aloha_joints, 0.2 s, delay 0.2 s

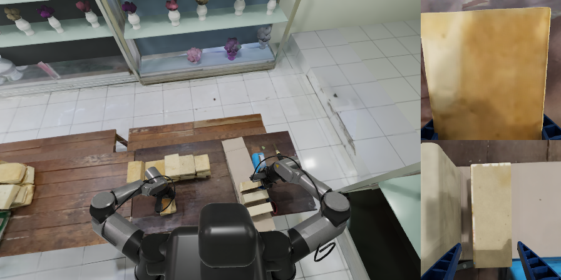R joints -62 -83 73 -96 71 -61 9, 338 -281 144, -8 32 -95, 98 21 -1, 58. L joints -61 74 -81 -107 -96 -68 46, 265 293 80, -21 2 -98, 7 100 0, 78. Camera 74 8 1259, 45 0 -89, -2 -100 -1
[-1.057, 1.283, -1.409, -1.872, -1.677, -1.185, 0.806, 0.77, -1.080, -1.450, 1.279, -1.674, 1.240, -1.060, 0.160, 0.58]

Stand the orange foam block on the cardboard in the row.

[-1.078, 1.313, -1.396, -1.911, -1.655, -1.209, 0.796, 0.36, -1.104, -1.483, 1.259, -1.681, 1.212, -1.100, 0.146, 0.57]
